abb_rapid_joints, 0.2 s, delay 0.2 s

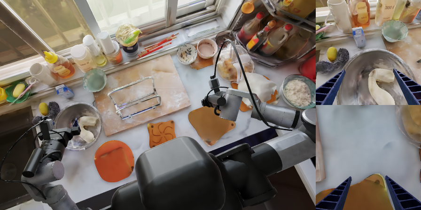R joints 2 -84 22 -130 -41 61 -27, 289 -384 45, 39 -12 -91, -17 -98 6, 74. L joints -2 29 23 -125 48 74 101, 435 323 164, 77 -22 -60, -25 -97 2, 103. Camera 132 -9 1065, 22 -10 -97, -39 -92 0
T_ROB_R: MoveAbsJ [1.7,-84.1,21.8,-130.4,-40.7,60.8,-26.7], vmax, fine, tool0;
T_ROB_R: g_MoveTo 74.2;
T_ROB_L: MoveAbsJ [-2.1,29.4,23.4,-124.9,48.1,73.7,100.9], vmax, fine, tool0;
T_ROB_L: g_MoveTo 103.4;

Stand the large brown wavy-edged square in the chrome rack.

T_ROB_R: MoveAbsJ [4.1,-85.4,16.3,-128.6,-50.9,62.2,-24.1], vmax, fine, tool0;
T_ROB_R: g_MoveTo 74.9;
